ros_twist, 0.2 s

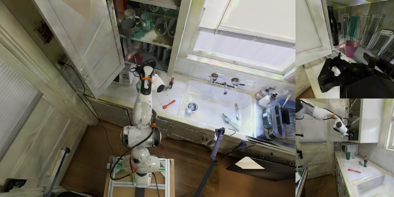R 757 8 441, 86 41 -30, 43 -90 0, 89. Camera -95 -33 1493, 45 -1 -89, 0 -100 1

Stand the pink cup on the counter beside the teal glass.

twist: {linear: {x: 0.004, y: -0.002, z: 0.004}, angular: {x: 0.00, y: 0.00, z: 0.00}}
gripper: {position: 0.089}
